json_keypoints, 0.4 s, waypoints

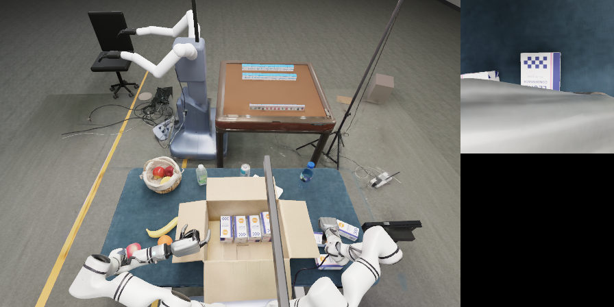R 377 -423 79, -11 25 -96, 98 -12 -15, 83, tips -29 80 131, -43 150 141, -39 72 81, -50 83 67, -67 79 58. L 319 188 310, 81 -27 -53, -30 -95 4, 87, tips 27 74 134, 48 149 144, 39 75 76, 52 82 65, 66 79 53. Camera -119 77 1277, 66 -3 -75, -3 -100 1
{"right": {"points": [390.4, -452.4, 194.2, 326.4, -416.7, 86.1, 427.2, -429.1, 71.2], "thumb": [-28.5, 79.6, 130.7], "index": [-42.5, 149.8, 141.1], "middle": [-39.5, 72.3, 81.3], "ring": [-50.4, 82.6, 66.7], "little": [-66.5, 78.6, 58.2]}, "left": {"points": [222.2, 221.4, 372.9, 302.7, 137.3, 311.9, 334.8, 239.5, 307.8], "thumb": [26.7, 73.8, 133.8], "index": [47.6, 148.9, 144.4], "middle": [38.7, 74.5, 75.7], "ring": [52.5, 82.2, 64.7], "little": [65.9, 79.2, 53.0]}}

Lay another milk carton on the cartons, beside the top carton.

{"right": {"points": [388.7, -453.0, 146.3, 321.1, -417.5, 38.8, 428.4, -430.5, 22.6], "thumb": [-28.5, 79.8, 130.6], "index": [-42.5, 149.6, 141.1]}, "left": {"points": [222.3, 221.4, 372.7, 301.9, 134.2, 311.9, 336.0, 242.9, 307.5], "index": [47.6, 148.7, 144.4]}}
